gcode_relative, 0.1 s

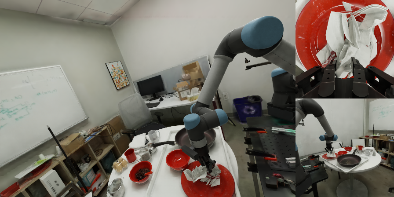R 649 147 81, 0 0 -100, 35 -94 0, 26. Camera 795 666 650, 2 -98 -21, -93 6 -35

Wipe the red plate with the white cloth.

G91 G1 X-0.5 Y13.3 Z-0.2 A0.0 B0.0 C0.0 S0.3
